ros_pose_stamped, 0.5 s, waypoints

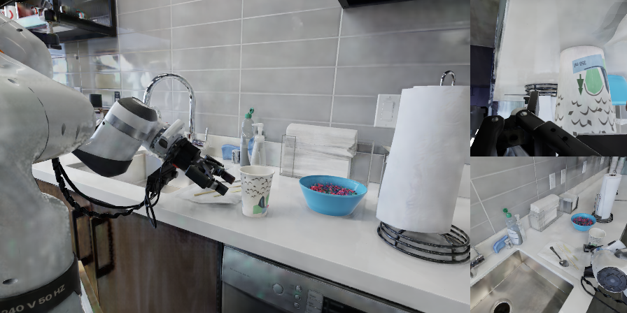R 412 84 69, 54 -66 -52, 77 64 -2, 88. Camera 6 -419 294, 62 75 -22, 77 -63 3
pose: {position: {x: 0.4125, y: 0.0835, z: 0.0691}, orientation: {x: 0.365, y: 0.791, z: -0.216, w: 0.441}}
gripper: {position: 0.0882}

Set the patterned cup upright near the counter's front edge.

pose: {position: {x: 0.4194, y: 0.0949, z: 0.0740}, orientation: {x: 0.363, y: 0.786, z: -0.210, w: 0.455}}
